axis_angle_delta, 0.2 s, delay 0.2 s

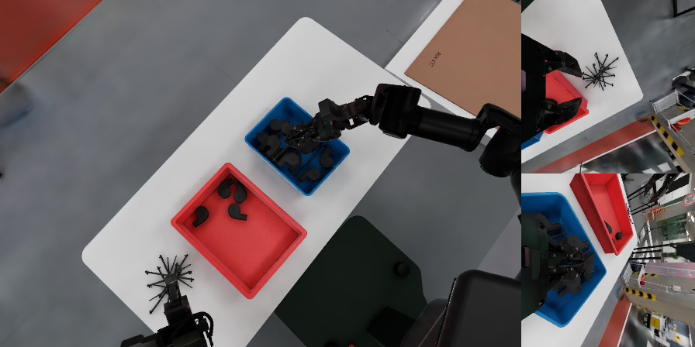R 572 -188 105, 50 65 -57, 79 -62 -2, 3. L 520 346 176, 50 -5 -86, 74 -50 46, 54. Camera 401 112 1098, 16 -16 -97, -75 -66 -2

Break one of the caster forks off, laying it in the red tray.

right position: -0.6 0.3 9.0; rotation: 0.71 0.60 -0.37 7.8; gripper: 0.0
left position: -1.2 -3.3 0.8; rotation: -0.14 -0.51 -0.85 10.2; gripper: 5.4
